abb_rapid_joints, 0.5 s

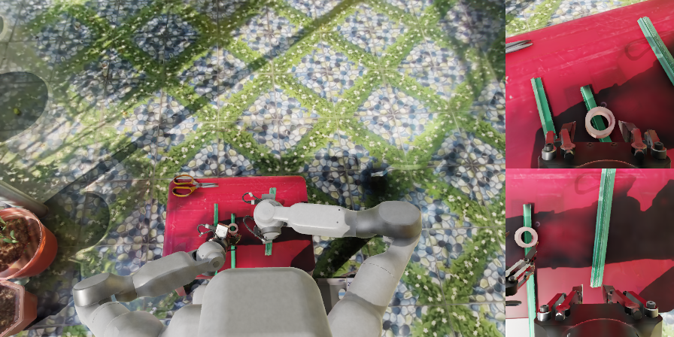R joints 13 52 -74 110 154 -14 72, 341 -84 142, -1 0 -100, 2 -100 0, 25. L joints 36 -53 46 -103 -75 23 -50, 404 53 29, 52 -19 -83, -34 -94 0, 60. Camera 59 -16 1387, 42 -2 -91, -2 -100 1
T_ROB_R: MoveAbsJ [12.7,52.3,-74.0,109.8,154.5,-14.0,72.0], vmax, fine, tool0;
T_ROB_R: g_MoveTo 24.9;
T_ROB_L: MoveAbsJ [35.6,-52.5,46.0,-103.4,-75.4,23.5,-50.0], vmax, fine, tool0;
T_ROB_L: g_MoveTo 59.5;

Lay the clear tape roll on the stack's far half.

T_ROB_R: g_MoveTo 25.5;
T_ROB_L: MoveAbsJ [33.6,-44.0,45.3,-116.1,-81.1,25.0,-54.7], vmax, fine, tool0;
T_ROB_L: g_MoveTo 60.2;
